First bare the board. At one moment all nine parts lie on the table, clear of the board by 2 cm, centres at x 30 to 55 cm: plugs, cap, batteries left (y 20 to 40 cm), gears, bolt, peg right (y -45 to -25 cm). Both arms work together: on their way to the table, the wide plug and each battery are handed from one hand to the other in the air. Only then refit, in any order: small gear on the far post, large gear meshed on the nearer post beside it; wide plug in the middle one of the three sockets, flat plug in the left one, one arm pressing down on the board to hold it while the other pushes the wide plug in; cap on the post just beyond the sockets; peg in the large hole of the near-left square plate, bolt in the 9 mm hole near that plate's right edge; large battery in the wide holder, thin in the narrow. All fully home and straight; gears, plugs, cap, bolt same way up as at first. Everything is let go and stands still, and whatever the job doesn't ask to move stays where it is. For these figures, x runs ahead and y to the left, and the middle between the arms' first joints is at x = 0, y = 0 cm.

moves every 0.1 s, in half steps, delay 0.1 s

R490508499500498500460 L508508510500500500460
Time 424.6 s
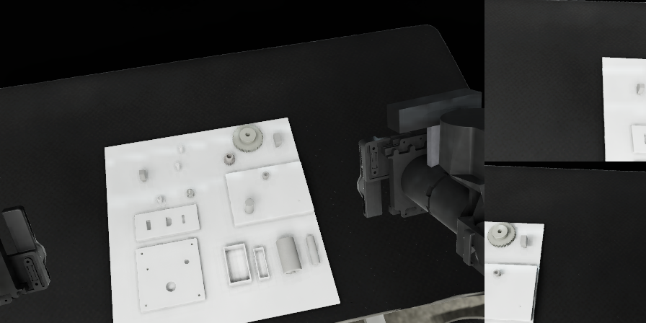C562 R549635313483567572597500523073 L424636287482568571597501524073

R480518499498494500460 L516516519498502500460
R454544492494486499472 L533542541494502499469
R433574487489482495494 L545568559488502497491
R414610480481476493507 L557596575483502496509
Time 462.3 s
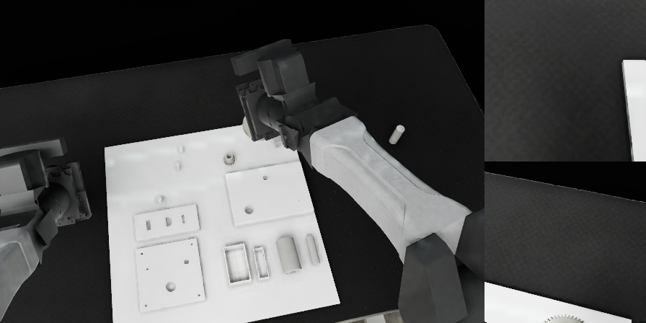C562 R510667356470569566592501540030 L419684325487575565598500519043

R648486447508532502490 L536422489506494500500
R648482445510532502490 L555434479499492498500
R646484445510532501490 L568436476497490495500
R644490444510532501490 L582424469498486493500
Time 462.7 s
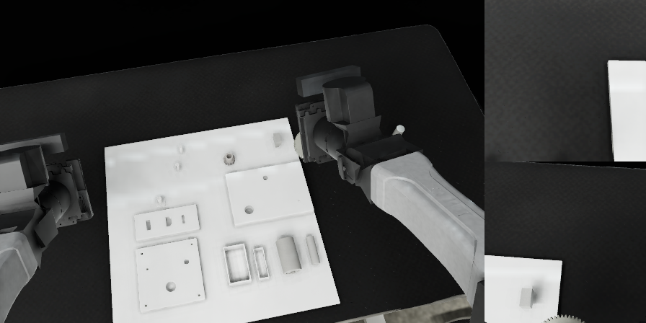C562 R534668346482568571597501524030 L424678320486577562598501521043

R643496442508530500490 L591414468498482493500
R627500448506526500490 L597404469498478493500
R608500456506522500490 L597398475500476492500
R577518464500514498490 L595398477502474490500
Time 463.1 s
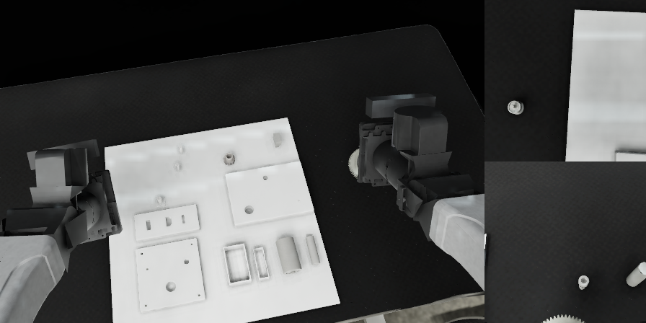C562 R558669336495567574600501506030 L439674309486586548597502525043

R558538465494510499490 L594402472502474490500
R534560474488502499490 L596406471502474490500
R516574479482498499490 L598410472501474490500
R503570488484496500490 L593414476503474488500
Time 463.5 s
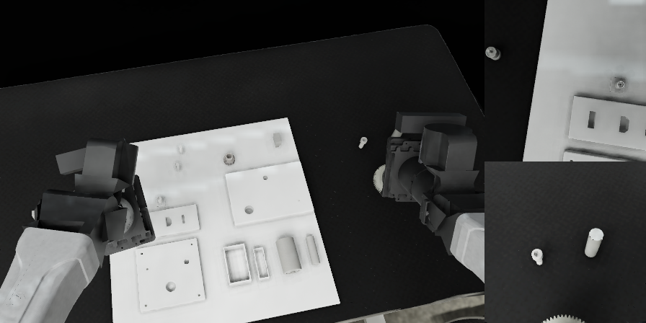C562 R568674331501570571600500498030 L454666300484592536594504533043

R499564487484496500490 L586424481505476489500
R500544492490496499490 L572442485505478489500
R500532494494496500490 L561454489502482490500
R499528496496496501490 L546464497504484493500
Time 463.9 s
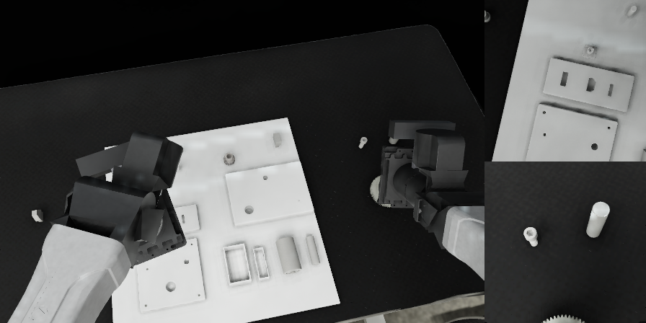C562 R568682330501576565600500498030 L466657294484594530592503540043

R499526496496496499490 L537472501504488493500
R499522496 L526480505505492495500
R501520496 L519482507505494495500
R501516496 L515482508507496498500
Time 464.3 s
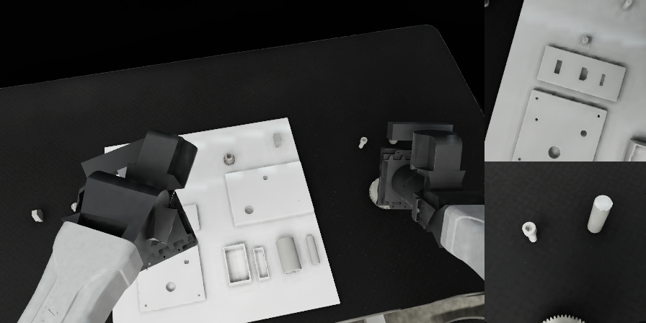C562 R568683330501577564600500498030 L470655292484595528590502545043

R500516498 L515482508507498498500
R501516496 L515482508507498498500
R501516496 L515482508507498498500
R499516496 L511484507
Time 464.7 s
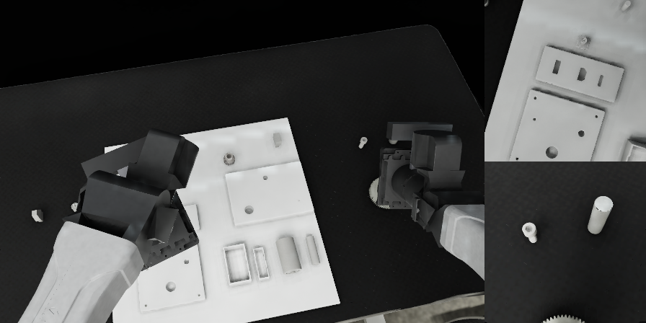C562 R568683330501576565600500498030 L470654293484594529589501545043

R499512496 L505490503
R500506498 L502494500
hold
hold
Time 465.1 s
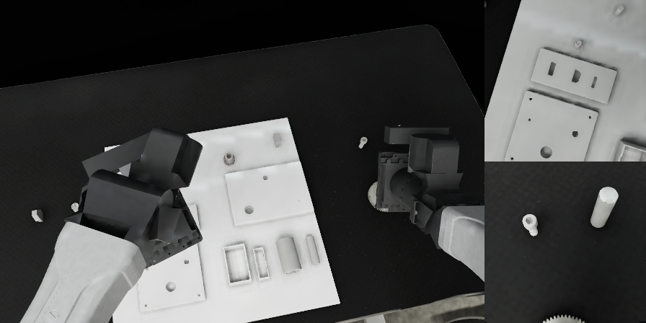C562 R568685329501577564600500499030 L471653293485594530589500546043

hold
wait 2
R500498500500500500519
R500500500500500502519
R500500500500500502518
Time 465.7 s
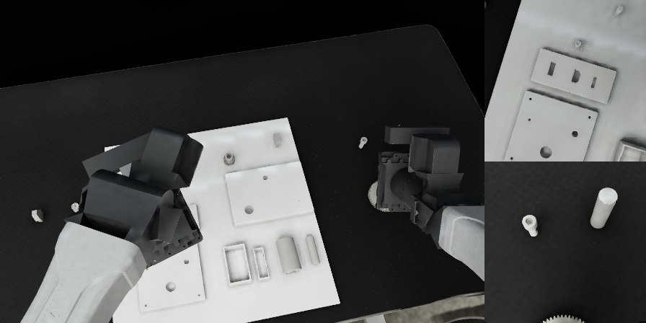C562 R568685329500577564600500500039 L472653293484594530589500546043

hold
hold
hold
hold
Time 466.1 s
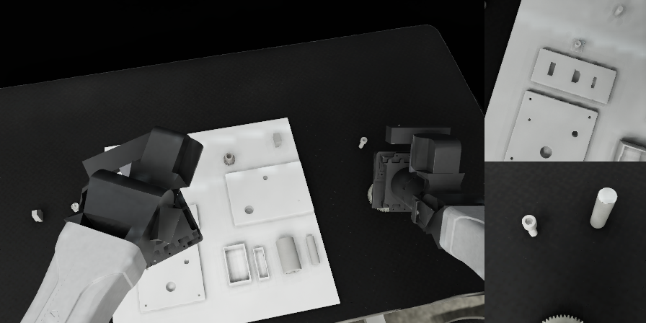C562 R568685329500577564600500500049 L472653293484594530589500546043

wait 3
R499484504504500499500
R500470506509500498500
R495446511515500498500
R492424515523498498500
R473418518523494498500
R455430515519490499500
R425454512509482498500
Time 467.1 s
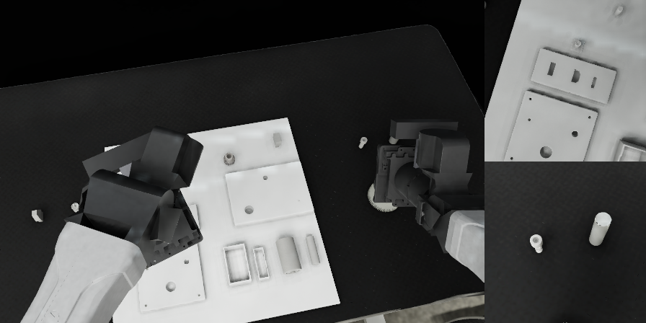C562 R566679331499572569600500501049 L472653293484594530589500546043

R404462512504478499500
R379456522504474499500
R362454531506472500500
R352466528502470499500
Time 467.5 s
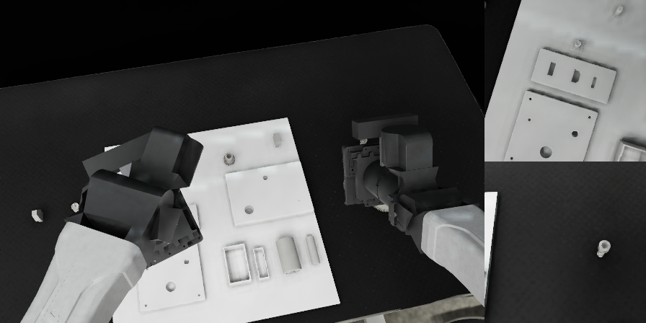C562 R549676331488573567599501517049 L472653293484594530589500546043

R352476520499470498500
R354478520499470498500
R354474522500470498500
R362474522502472499500
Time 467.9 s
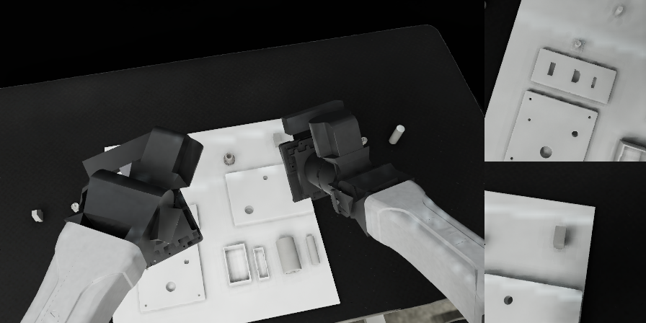C562 R525675332476576560593501537049 L472653293484594530589500546043

R371474520502474500500
R396480519502478500500
R414484519504482501500
R436496525504488501500
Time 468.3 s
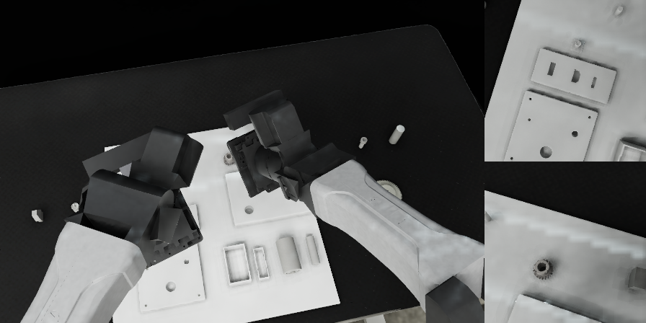C562 R506674335468578554587501549049 L472653293484594530589500546043

R447508530504490501500
R462512527504494501500
R469508523504496501500
R473494518506496501500
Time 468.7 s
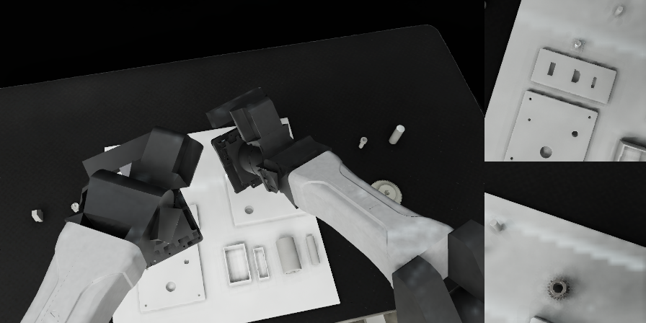C562 R501678338468579552585501552049 L472653293484594530589500546043

R473480516508496502500
R476474514509496504500
R478476513508496502500
R479480511508496502500
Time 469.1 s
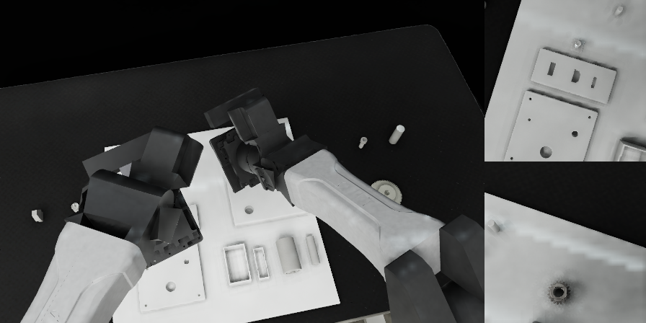C562 R500679338468579552585501552049 L472653293484594530589500546043

R479480511508496502500
R484484506506496501500
R490492506
R497496505
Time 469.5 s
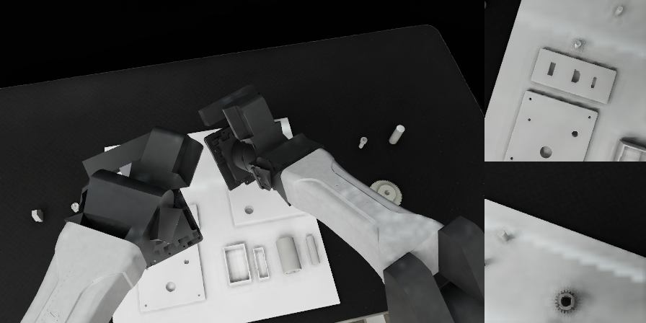C562 R498677339466577553584500554049 L472653293484594530589500546043

hold
hold
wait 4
R493500511500502500482
R486502523500502500482
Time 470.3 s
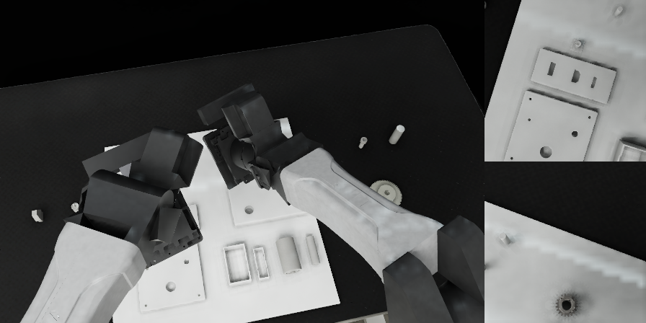C562 R497677340465577554584500554042 L472653293485594531589500546043

R478504536500502500495
R475508539496502499505
R480516530
R486522523
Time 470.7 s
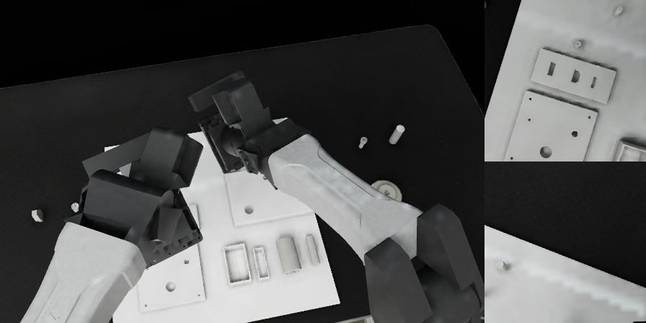C562 R493677347465576555584500554032 L472653293485594531589500546043

R497528505
R503534497
R506530491
R507530489
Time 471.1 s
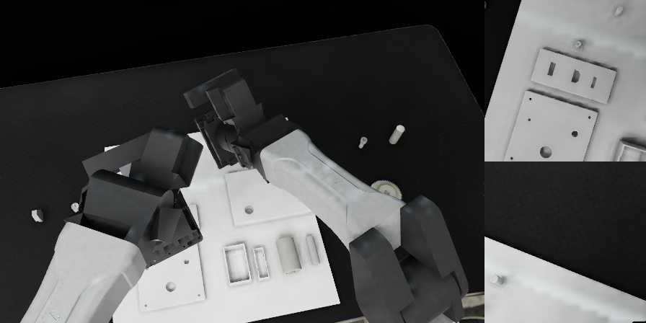C562 R491679350464575555584500554031 L472653293485594531589500546043

R510534484495502497500
R514540479493502496500
R514540477491502496500
R514536479491502496500
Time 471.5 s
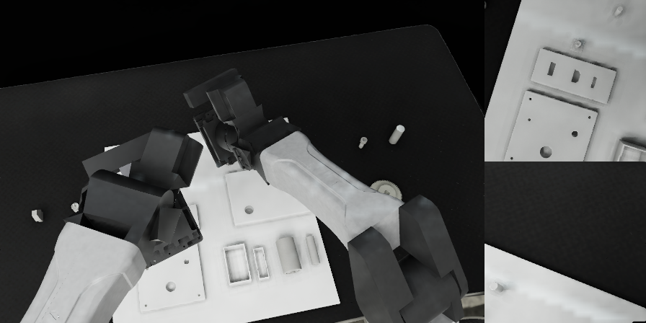C562 R490680351464574557584500554031 L472653293485594531589500546043

R513528481491502496500
R511530480491502496500
R513528481491502496500
R513528481491502496500
R511526482493502496500
R507518487495502497500
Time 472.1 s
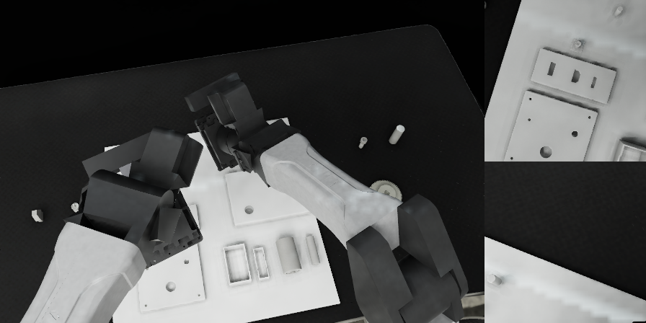C562 R491682350464575555584500554031 L472653293485594531589500546043

R504510493
R502502499
hold
R502502499500500500468
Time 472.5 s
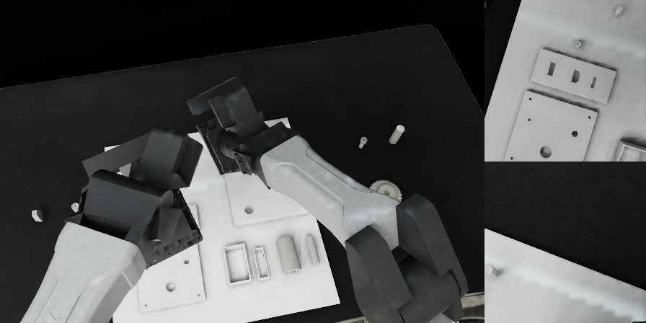C562 R492684349465577554584501554031 L472653293485594531589500546043

R502500500500500500468
R502500500500500500484
R502500500500500500487
R502500500500500500487
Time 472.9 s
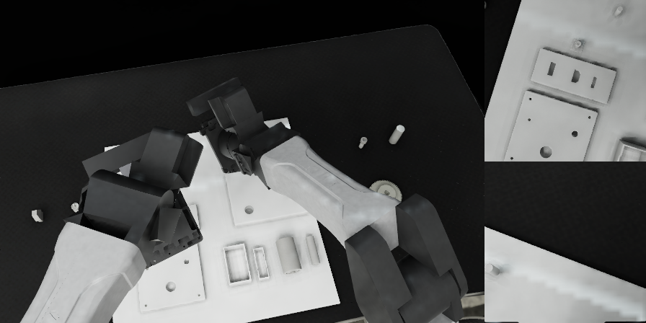C562 R492684348465577554584501554013 L472653293485594531589500546043

R502500500500500500487
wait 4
R500484502504500501490
R500470502505500503490
R497434505513500507490
R496400507518500511490
R503378511521502514490
R511360515527506515490
R536378511523510514490
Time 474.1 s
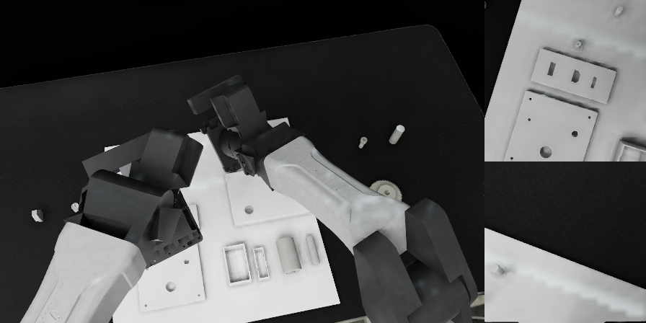C562 R492679347464575556584501554013 L472653293485594531589500546043

R556406508520514511490
R594436504515524508490
R620454500511530505490
R640456495511534505490
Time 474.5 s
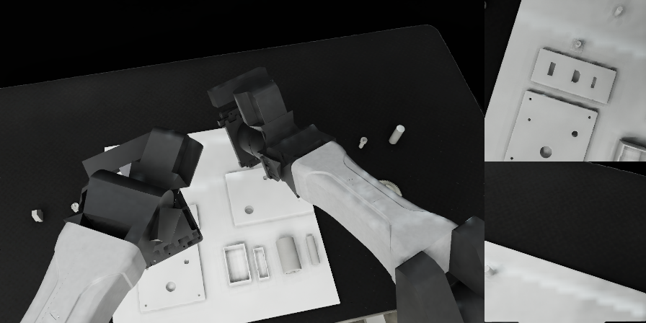C562 R502671346466571562588500547013 L472653293485594531589500546043

R647450497515536506490
R652446496515538506490
R652450496515538506490
R650454495515536506490
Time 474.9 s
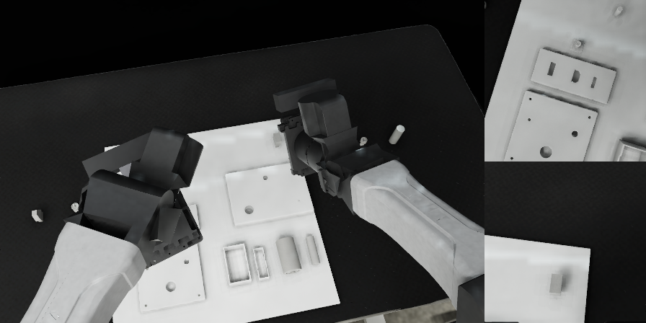C562 R527672343479570568596500529013 L472653293485594531589500546043

R649458491514534503490
R647460490514534503490
R647458490514534502490
R643460491516532502490
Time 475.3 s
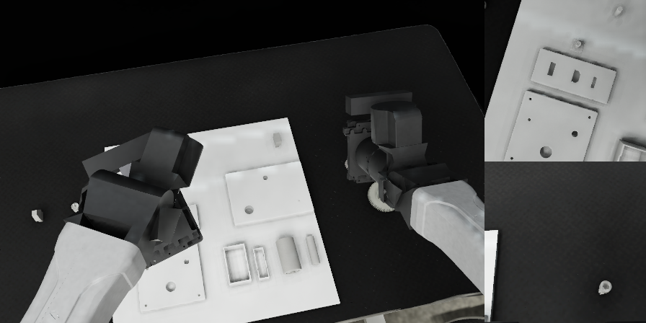C562 R553672339494570571600500508013 L472653293485594531589500546043

R640460493514530502490
R621466494512524501490
R602470495513518499490
R569492495506510500490
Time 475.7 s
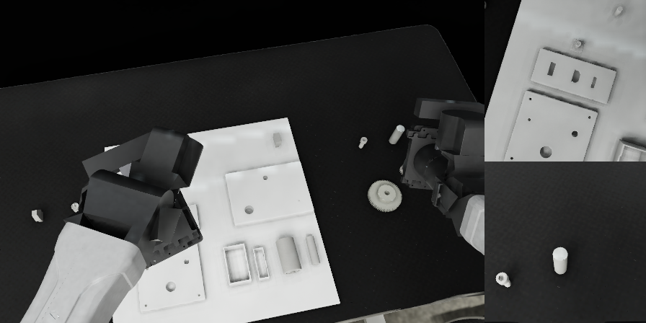C562 R578673336510569572599500487013 L472653293485594531589500546043

R549510494500506502490
R525530498493500502490
R511552499488496505490
R500552500489494503490
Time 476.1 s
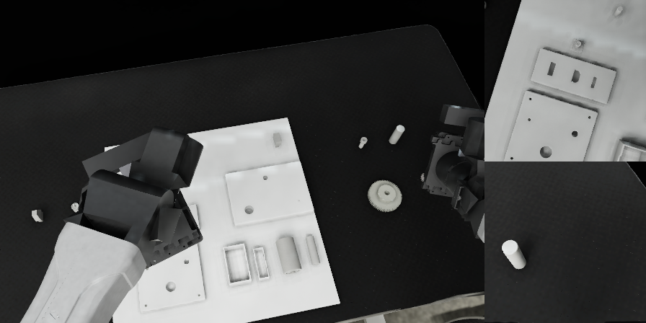C562 R586677333514572568598499480013 L472653293485594531589500546043

R499534504493494502490
R500512508
R499502512501496502490
R499498512
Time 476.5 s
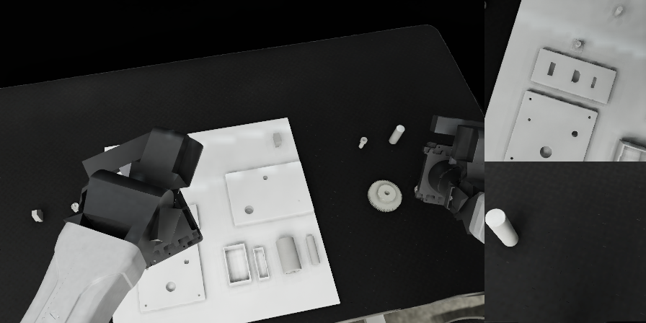C562 R586685332513577563598499481013 L472653293485594531589500546043

R499498512
R499496512
R499496512
R499496510
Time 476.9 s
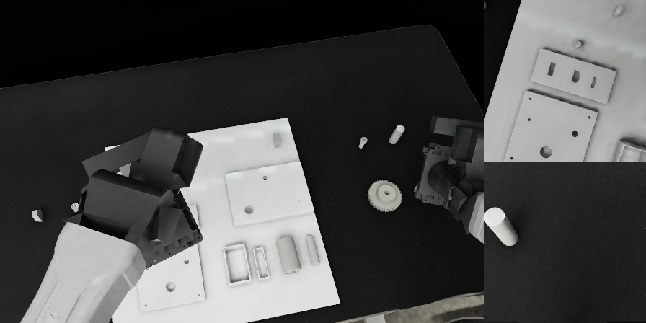C562 R586685332513577563598499481013 L472653293485594531589500546043

R499496510
R499496510
R499496510
R500496508
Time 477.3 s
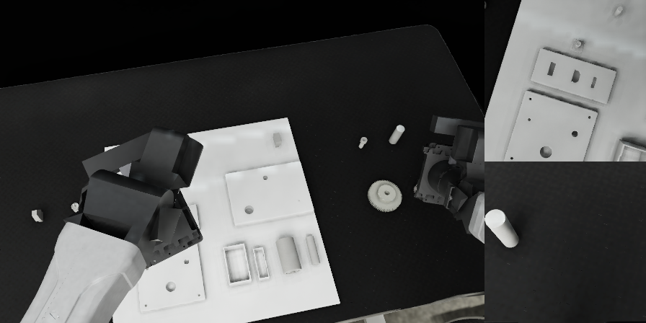C562 R586685332512577563598500482013 L472653293485594531589500546043

R500496508
R500496506
R500496506
R500496506
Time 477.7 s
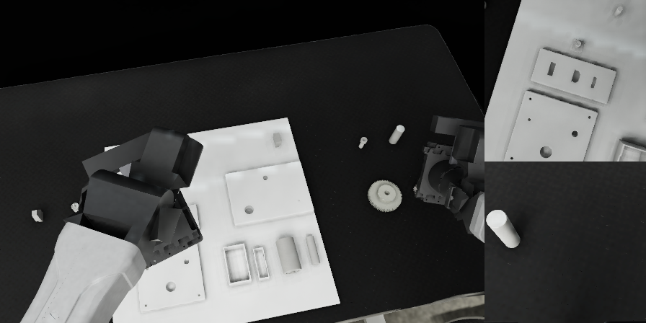C562 R586685332511576563598500483013 L472653293485594531589500546043

R500496506500500500519
R501496504500500500519
R500496502500500500517
R501490502
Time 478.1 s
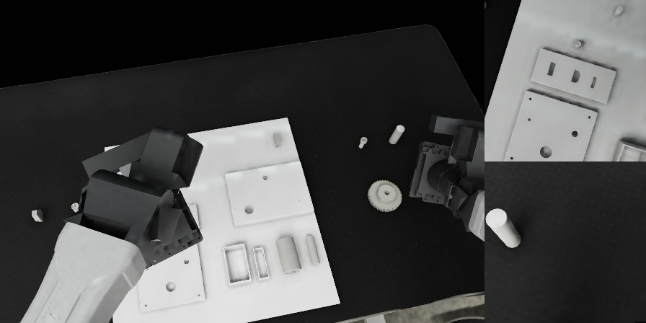C562 R585686333510577563599501483033 L472653293485594531589500546043

R501486502
R501488502
R503488505
R503488505
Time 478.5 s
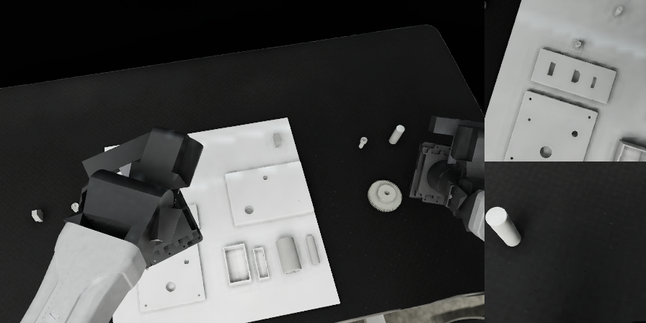C562 R585687333510577563599501483031 L472653293485594531589500546043

R501488502
R502492500
R502476500507500498500
R501460502511502497500
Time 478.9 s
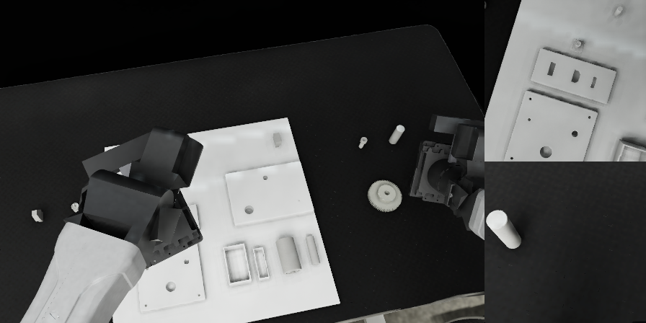C562 R585686333510577563599501483031 L472653293485594531589500546043

R497440505517500496500
R488432507520498495500
R466452506515494498500
R443472504509490498500
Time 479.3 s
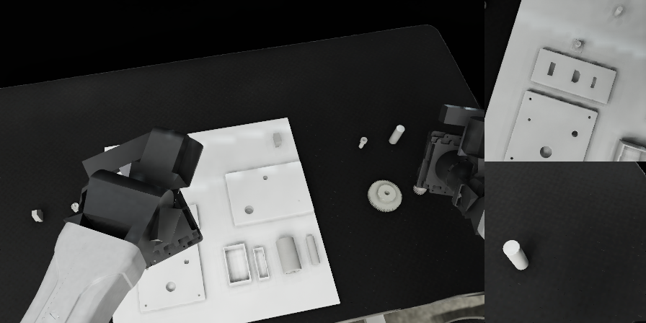C562 R585676335511570570599501484031 L472653293485594531589500546043

R404494502504484499500
R382502503502482500500
R359502503504480501500
R351500503504480501500
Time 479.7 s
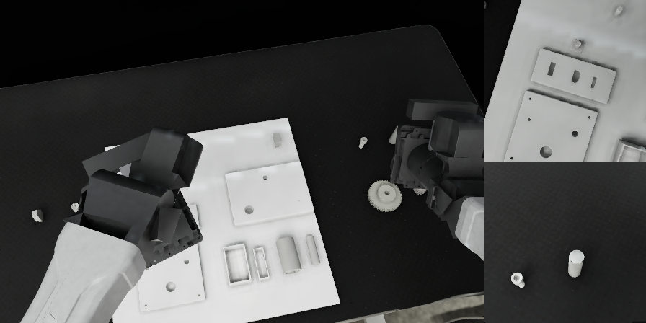C562 R569672337503568573600501496031 L472653293485594531589500546043

R348500506504480501500
R349500511504480501500
R357502517504482501500
R366512515500484500500
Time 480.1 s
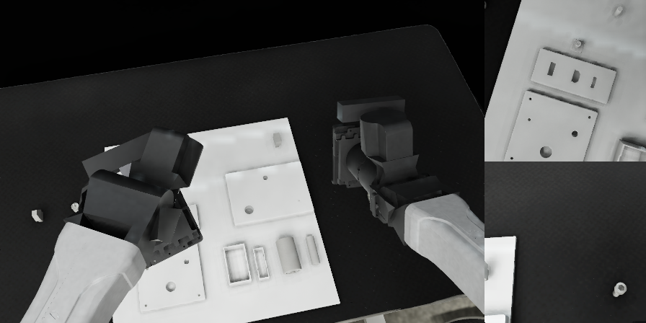C562 R542670339489565575599501513031 L472653293485594531589500546043

R391518513499488498500
R413520511499492498500
R444534517497496497500
R462548525496500499500
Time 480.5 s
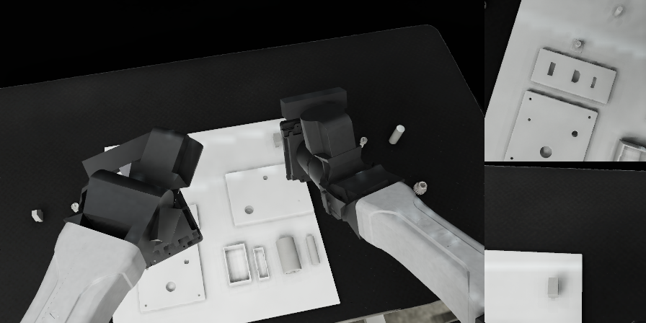C562 R523668341481563575597501524031 L472653293485594531589500546043

R482554529
R492550525
R496534515
R497522512
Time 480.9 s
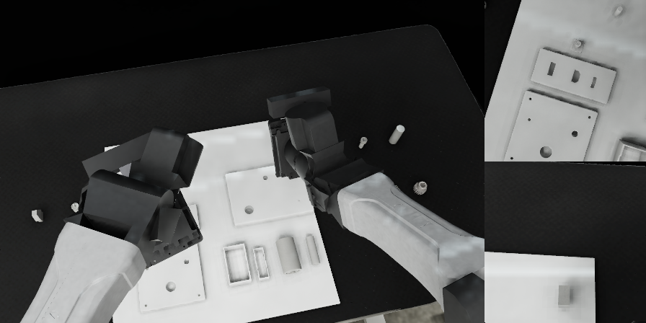C562 R520674345481564574597500525031 L472653293485594531589500546043

R496518507
R496520507
R499522506
R499522506
